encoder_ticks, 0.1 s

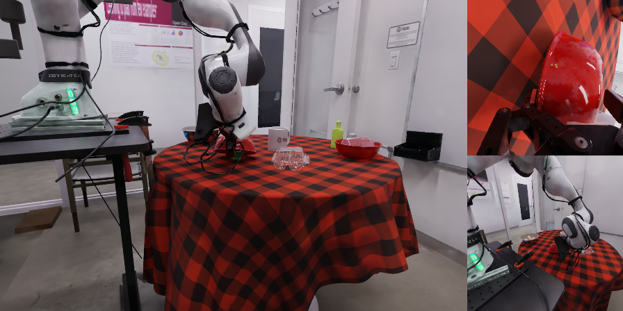R joints -1 57 -32 -116 94 105 -73, 497 -130 60, 38 68 -63, 31 55 78, 85. Camera 128 -961 248, 39 89 -24, 91 -41 0
2035,2692,1681,729,3118,3239,1219,85

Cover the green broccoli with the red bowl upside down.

2059,2700,1675,719,3131,3291,1226,89
